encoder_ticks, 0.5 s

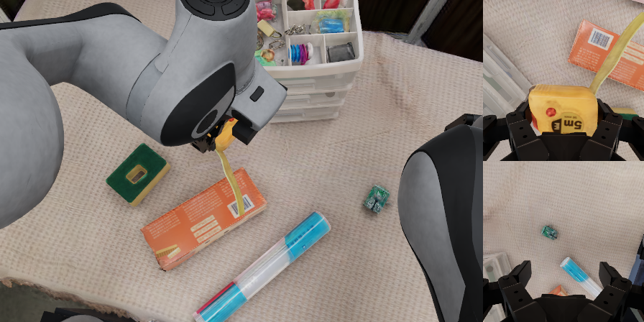R joints 2 -41 1 -154 0 115 41, 334 -234 296, 2 -1 -100, -99 -11 -2, 82. L joints -19 -7 -3 -145 1 139 45, 416 79 170, 1 2 -100, -91 40 -1, 70. Camera 131 -15 843, 33 7 -94, 22 -98 0
2074,1586,2056,295,2051,3351,2515,82,1830,1971,2009,393,2060,3627,2564,70

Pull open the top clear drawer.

2158,1683,2098,307,1989,3467,2365,69,1868,1867,2011,348,2034,3565,2320,30
